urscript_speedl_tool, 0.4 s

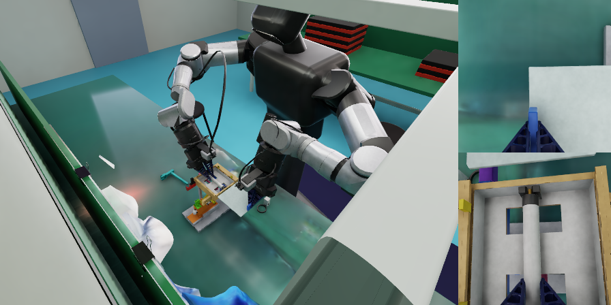R -72 716 677, 46 83 -31, -72 14 -68, 13. L 74 689 521, -31 90 -29, -69 -1 72, 7. Camera 871, 0 65 76, 100 0 0

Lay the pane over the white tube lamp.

speedl(in_tool([-0.001, -0.002, 0.000, -0.36, 0.02, -0.25]), a=5) # right
rq_move(255) # right
speedl(in_tool([0.000, 0.000, 0.000, 0.00, 0.00, 0.00]), a=5) # left
rq_move(255) # left
